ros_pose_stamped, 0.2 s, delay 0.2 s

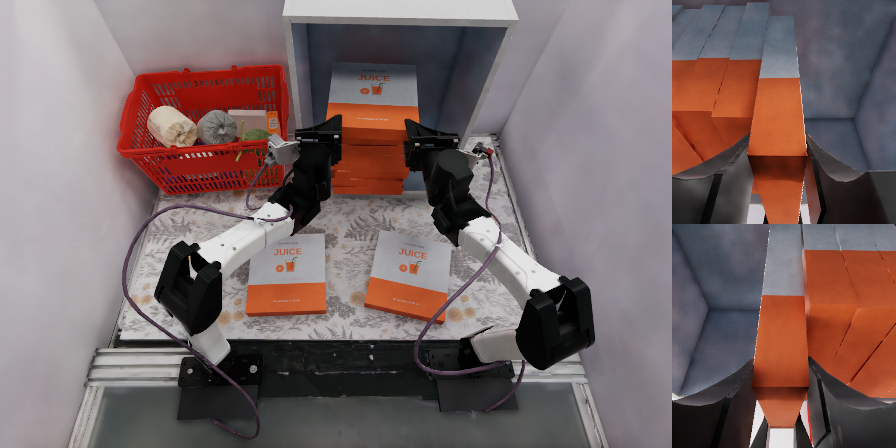R 441 -154 357, 100 2 1, 1 -1 -100, 35. L 461 15 356, 100 -3 0, 0 0 100, 35. Camera -168 29 962, 52 -1 -86, -3 -100 0
right_pose: {position: {x: 0.4412, y: -0.1538, z: 0.3570}, orientation: {x: -0.506, y: 0.490, z: -0.499, w: 0.505}}
right_gripper: {position: 0.0350}
left_pose: {position: {x: 0.4611, y: 0.0153, z: 0.3559}, orientation: {x: 0.508, y: 0.491, z: 0.491, w: 0.509}}
left_gripper: {position: 0.0351}

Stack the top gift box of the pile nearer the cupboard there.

right_pose: {position: {x: 0.4434, y: -0.1616, z: 0.3560}, orientation: {x: -0.494, y: 0.501, z: -0.506, w: 0.498}}
right_gripper: {position: 0.0000}
left_pose: {position: {x: 0.4553, y: 0.0022, z: 0.3559}, orientation: {x: 0.527, y: 0.471, z: 0.472, w: 0.528}}
left_gripper: {position: 0.0000}
